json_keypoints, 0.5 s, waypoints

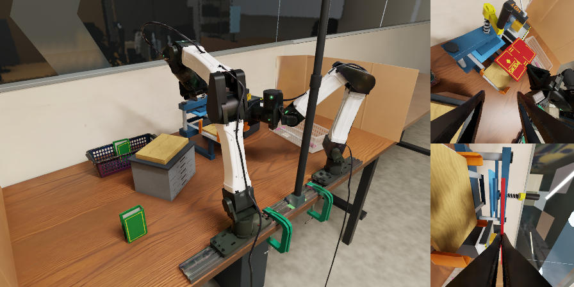R 362 -63 245, 100 3 -7, 7 4 100, 3. L 392 100 321, 27 -65 -71, -66 -66 35, 53. Camera -414 679 646, 69 -55 -47, -62 -78 -1
{"right": {"points": [241.9, -66.2, 253.4, 360.8, -63.0, 233.9, 362.3, -62.1, 257.0]}, "left": {"points": [358.8, 178.2, 406.1, 367.6, 75.9, 334.0, 415.7, 124.6, 308.0]}}

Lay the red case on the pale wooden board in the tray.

{"right": {"points": [246.5, -35.7, 236.3, 366.0, -34.0, 222.0, 366.7, -34.3, 241.9]}, "left": {"points": [358.7, 178.1, 406.2, 367.4, 75.7, 334.3, 415.7, 124.4, 308.3]}}
